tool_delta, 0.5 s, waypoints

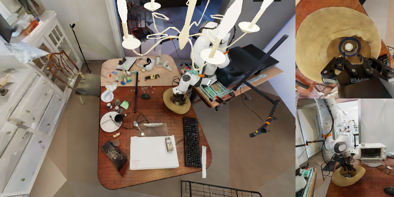R 325 1111 698, 0 100 -3, 83 -1 -56, 53. Camera 1195, 0 84 55, 100 0 0

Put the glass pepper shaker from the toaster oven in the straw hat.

R451516423501494485499
